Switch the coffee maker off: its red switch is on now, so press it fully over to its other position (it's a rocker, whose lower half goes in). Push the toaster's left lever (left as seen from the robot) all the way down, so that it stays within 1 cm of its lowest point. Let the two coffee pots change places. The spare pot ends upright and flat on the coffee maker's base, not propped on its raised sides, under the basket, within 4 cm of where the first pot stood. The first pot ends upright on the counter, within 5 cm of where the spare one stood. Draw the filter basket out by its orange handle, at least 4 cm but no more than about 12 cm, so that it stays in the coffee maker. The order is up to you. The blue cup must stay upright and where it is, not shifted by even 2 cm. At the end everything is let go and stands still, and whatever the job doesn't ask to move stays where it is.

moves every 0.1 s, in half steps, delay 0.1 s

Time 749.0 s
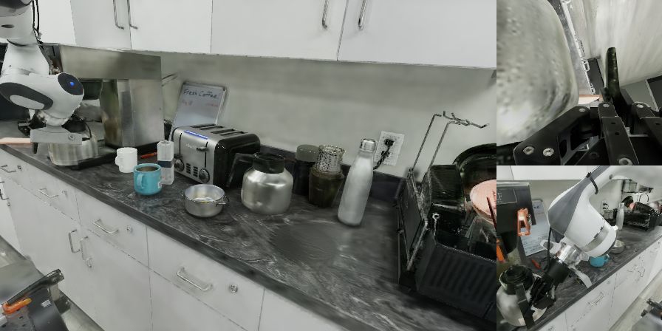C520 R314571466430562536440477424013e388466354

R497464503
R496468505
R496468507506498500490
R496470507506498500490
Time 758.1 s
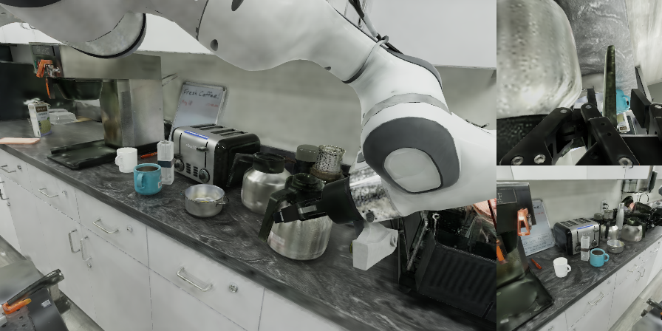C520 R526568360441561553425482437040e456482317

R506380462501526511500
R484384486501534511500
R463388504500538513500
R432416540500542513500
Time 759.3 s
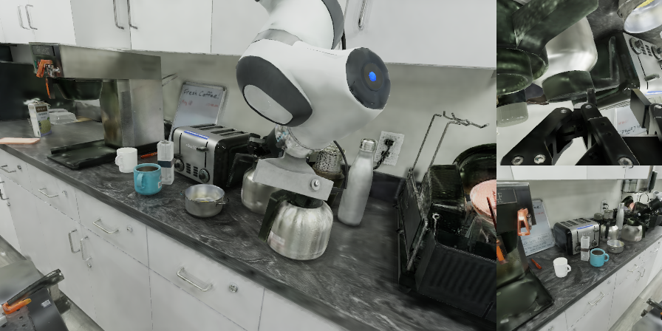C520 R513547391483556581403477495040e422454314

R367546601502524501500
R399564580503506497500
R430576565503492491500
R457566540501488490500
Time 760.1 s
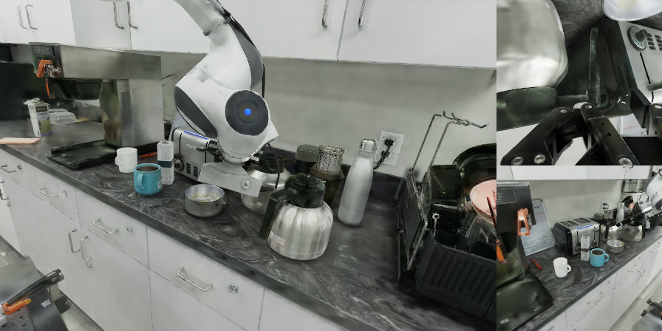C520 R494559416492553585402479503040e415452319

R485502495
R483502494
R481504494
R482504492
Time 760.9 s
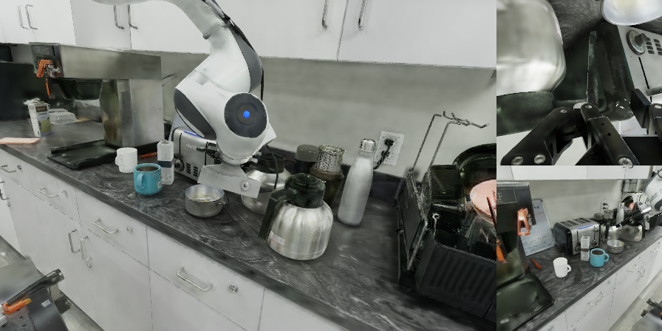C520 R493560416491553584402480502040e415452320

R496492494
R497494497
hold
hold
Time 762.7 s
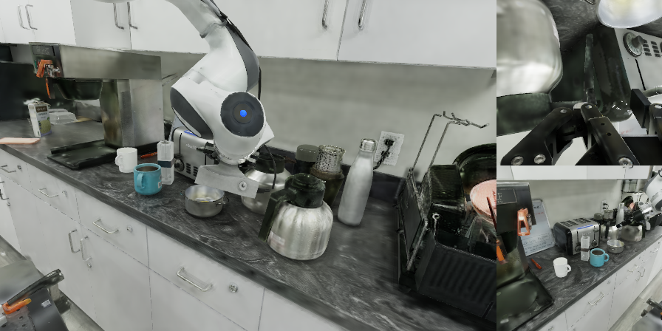C520 R492561416491554584402481502040e415452320

R523546571
R523544571
R517538567
R515532562
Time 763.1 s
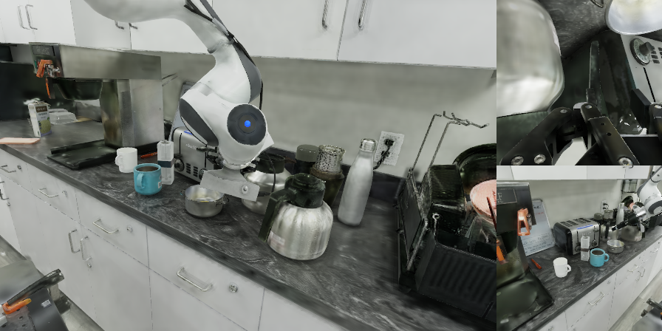C520 R492567423489555583402480501040e420456326

R511528561
R510526558
R509524556
R508522551
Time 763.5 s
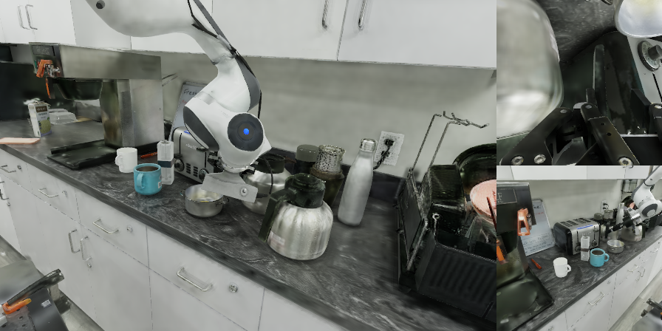C520 R492572430489555583402480500040e422459330

R511514537
R514506528
R514500520
R514498515
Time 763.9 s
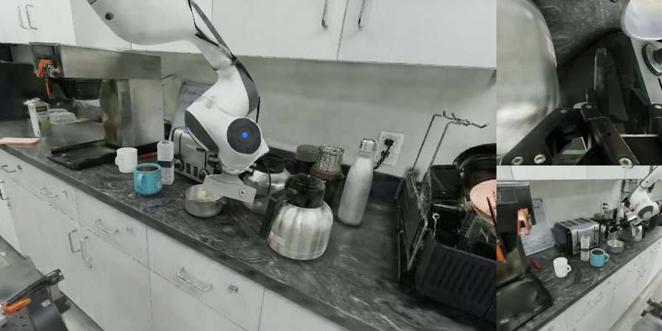C520 R492574434489555583402480500040e424461333

R512496515
R513498513
R509500511
R506500508
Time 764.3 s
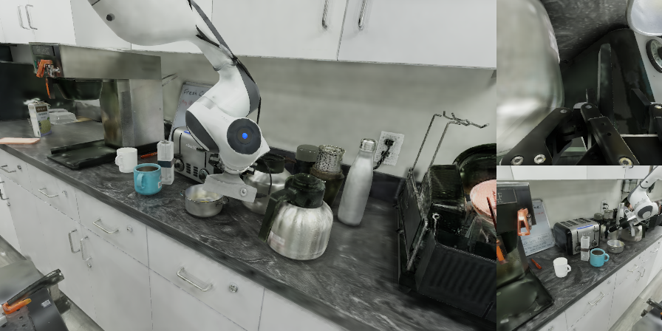C520 R493574435490554584402481501040e424461334

R505500504
hold
hold
hold
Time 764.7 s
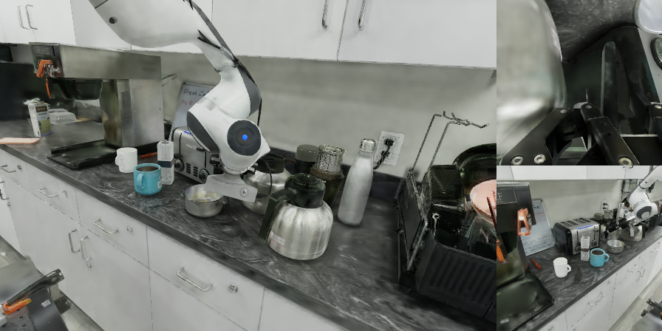C520 R493574436491553584402481501040e425461334

hold
hold
hold
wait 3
R501500498500498500461
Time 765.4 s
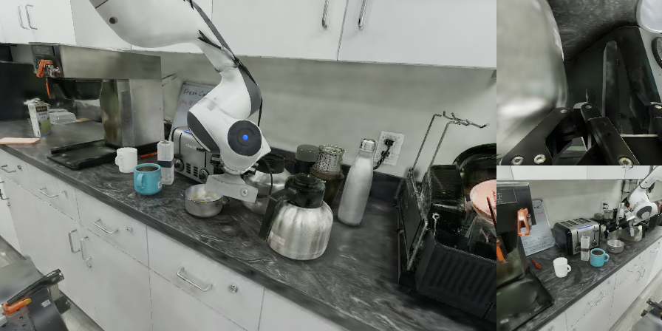C520 R494574436491553584402481501040e425462334

R503500499500498500461
R503500499500498500463
R504500499500498500473
R503500499500498500484
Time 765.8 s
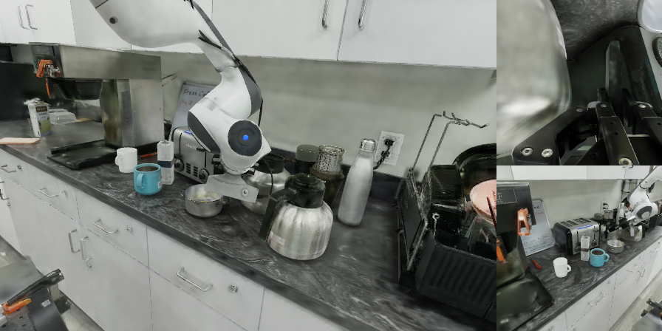C520 R494574436491553584402481501015e425462334

R502500501500498500486
R502488501500498500486
R502478501500498500486
R502468501
R502460501
R502460501
R502460501
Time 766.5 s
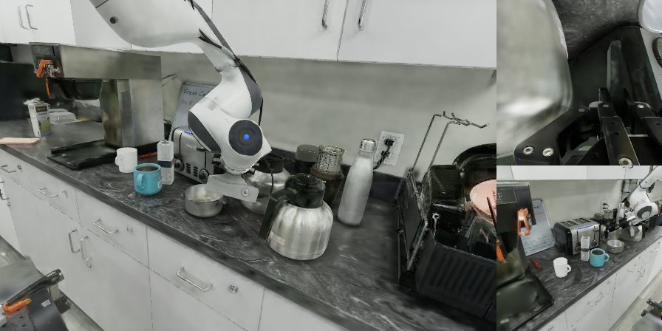C520 R494574435491554584402481501014e425461334

R502460501
R502462501
R502464501
R502470501
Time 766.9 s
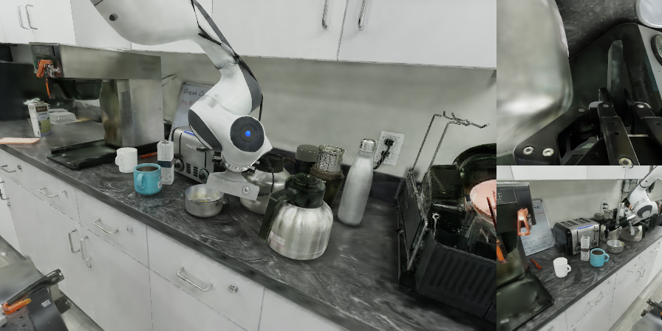C520 R494572436490554584402480501014e425461333

R500480500
R498490499
R496498499
R494504498
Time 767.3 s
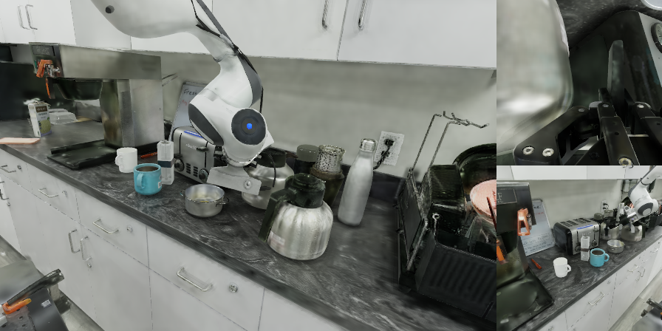C520 R495568436491553584402481501014e423460332

R494506498
R494504498
hold
hold
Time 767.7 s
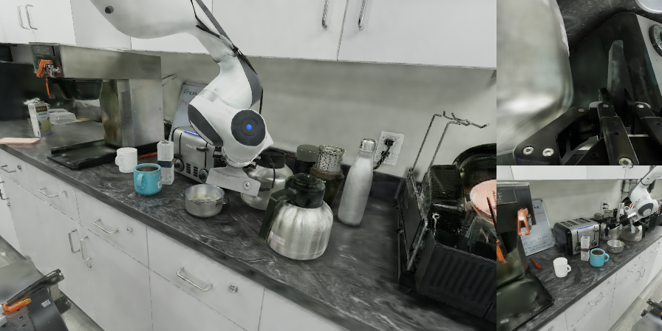C520 R494569435490553584402481501014e423460332

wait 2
R494484498
R485468495
R468434487
R452406480500502500490
R430384464
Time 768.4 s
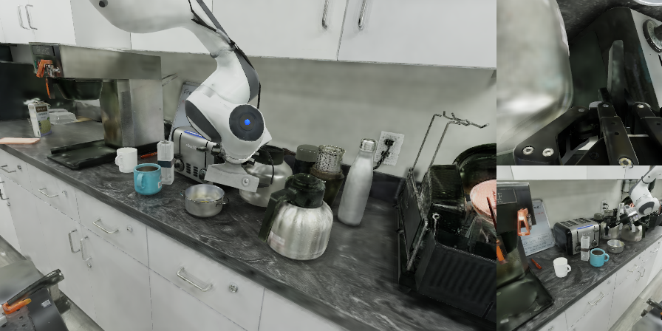C520 R492565435490553584402481500014e420458330

R414374450
R396390427497500501490
R385410409496496501490
R378440393496492501490
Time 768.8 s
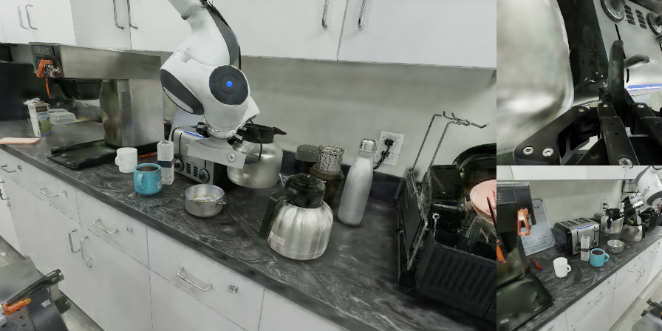C520 R480548430488552584402481498014e408450318

R372458385497488501490
R364468391499484502490
R361468400500482500490
R354464419500480500490
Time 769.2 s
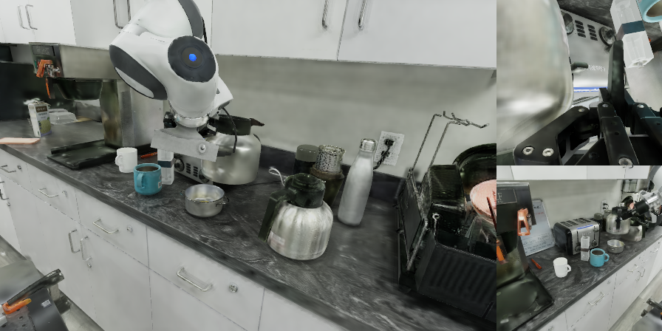C520 R461542415481554582402480490014e392446302

R348460436501476498490
R345458460501472498490
R342458480501470498490
R343460498501470498490
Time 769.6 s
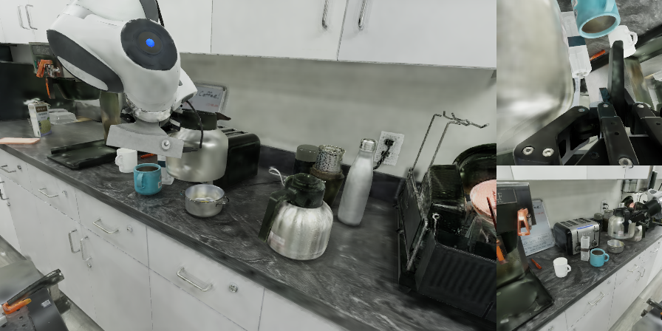C520 R438539406468553578405480475014e379447288

R346462507501468498490
R348466512501468498490
R351468515501470498490
R354474520501472498490
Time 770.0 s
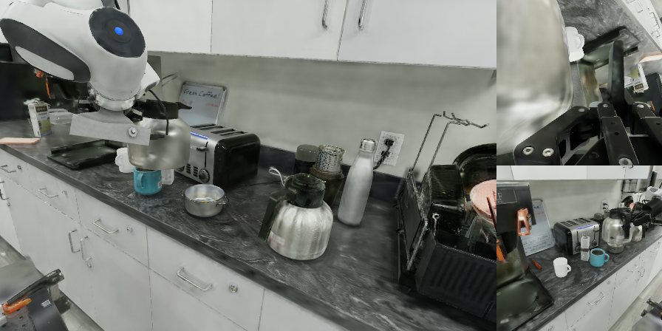C520 R412536406453553571412480457014e372451278

R354478527501474498490
R355484536502476501490
R354490544502476501490
R358500551502480501490
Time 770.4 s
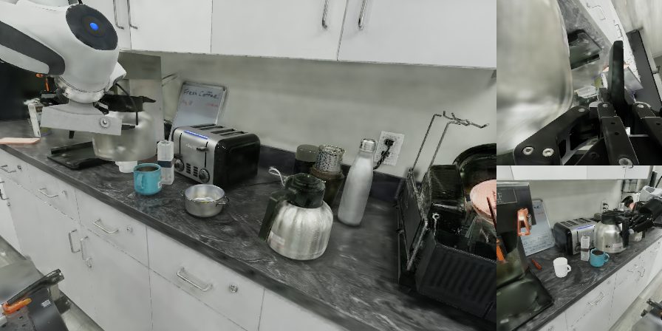C520 R388535408442554561421481442014e370453273

R362508559502482501490
R367518569502484501490
R369524581503484499490
R371530589504484499490
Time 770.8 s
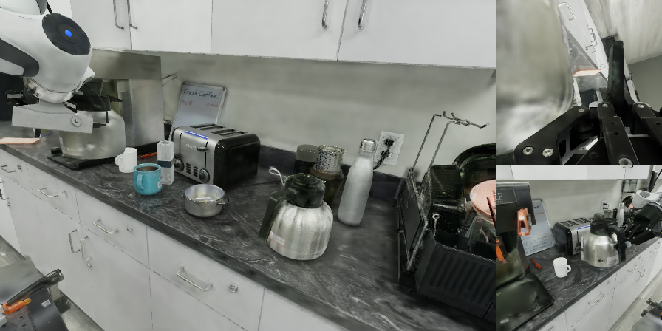C520 R364538410434554552429480432014e372452275

R369534595504484499490
R366538598504482501490
R364542598504482501490
R359546598504482501490
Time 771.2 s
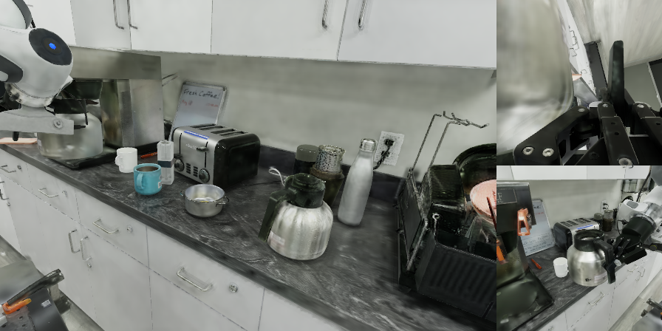C520 R343544417429555545437480425014e376448287

R357550598503480503490
R356554595503480503490
R354558594503478505490
R364560604503480505490
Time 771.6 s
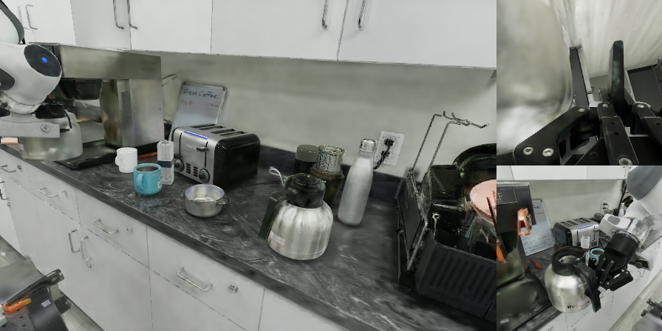C520 R322552423424555535448481417014e379447307

R372560611503480505490
R409552626503484503490
R443544637503490503490
R483530644505496504490
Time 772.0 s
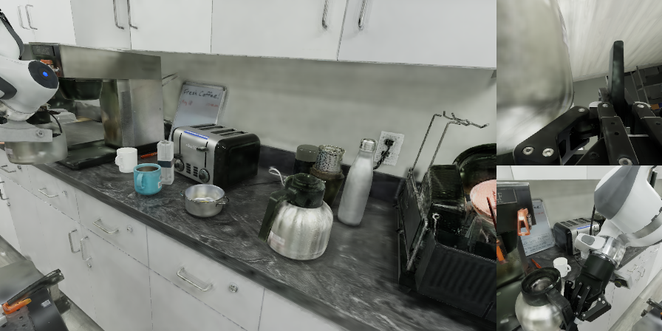C520 R306559433420555525458480411015e383451329

R510520645
R529512639503506503490
R536506632501508504490
R533504621499508504490
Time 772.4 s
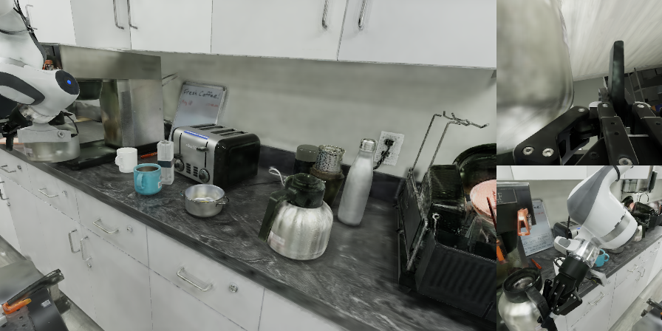C520 R309563449420555524460482410015e387458343

R530502611498506506490
R517508588498504506490
R507514568497504508490
R497522547497502508490
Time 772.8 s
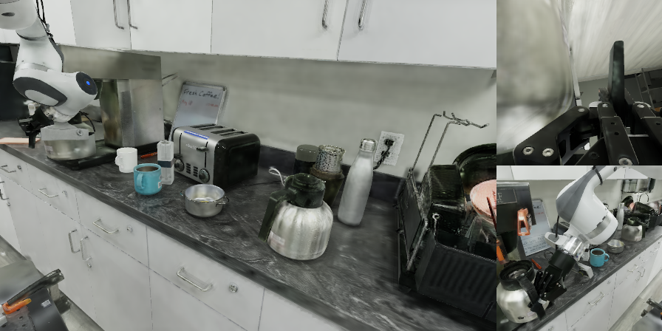C520 R315565461421556526458483411015e389462350

R490524535497502508490
R490526530500502506490
R490524528
R490524528
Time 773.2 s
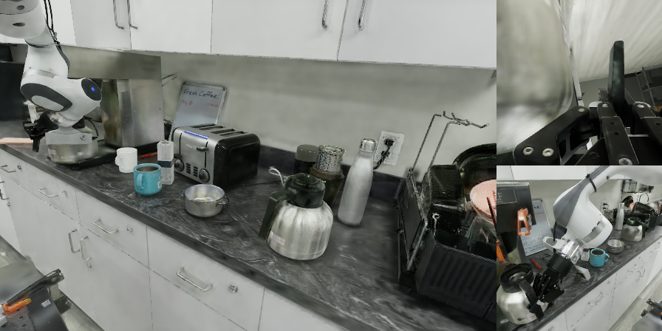C520 R316569463421555526458481411015e390465353

R491526527
R492524525
R492520525500504506490
R492518525498504506490
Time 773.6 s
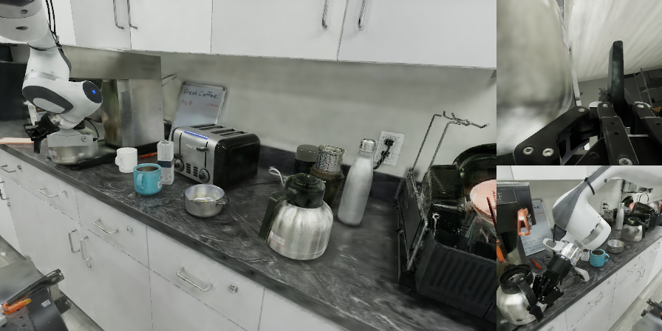C520 R315570463420555525459482410014e390466355

R492516523498504506490
R492516523498504506490
R493516521498504506490
R492514518499504504490
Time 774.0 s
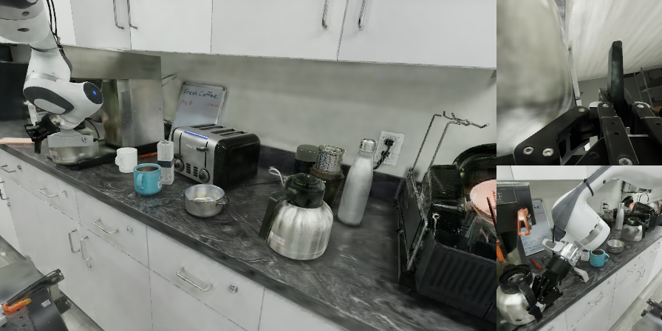C520 R315571464420555526459482411014e390467355

R493512515
R495508509
R497506501
R501506498
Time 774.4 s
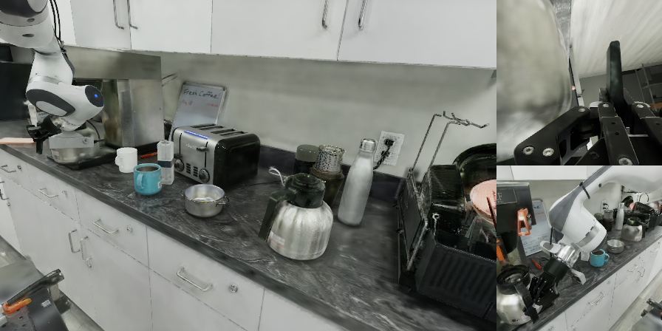C520 R314572467420553526458481411014e390469358

R502506494
R504506495
R504506495
R504506495
R504506495
R504506495
R504506495
R504506495
R504506495
R504506495
R504506495
R504506495
R504506495
R504506495
R503504492498500499526
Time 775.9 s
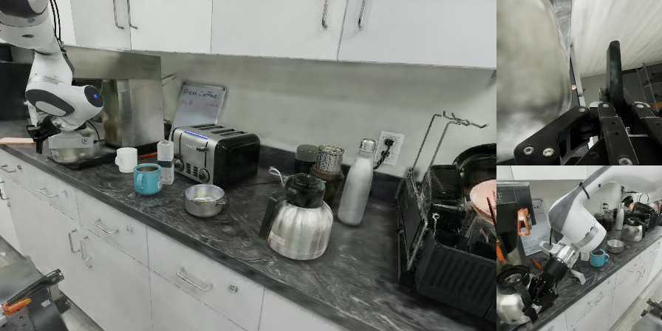C520 R314572467420553527458481411014e391469358

R501502490498500499526
R499500489498500499525
R494490492500500500516
R506472494502500501506
